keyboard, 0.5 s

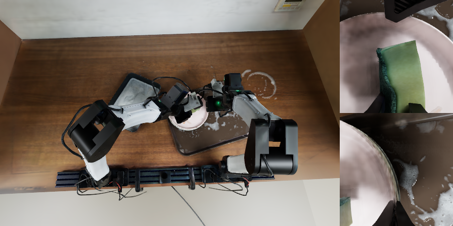R 167 793 348, -35 89 30, 93 29 23, 2. L 82 791 314, 57 79 22, 37 -1 -93, 18. Camera 843, -1 93 36, 100 1 0

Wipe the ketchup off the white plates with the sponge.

R> x2 L> a13 f1 w12 x6
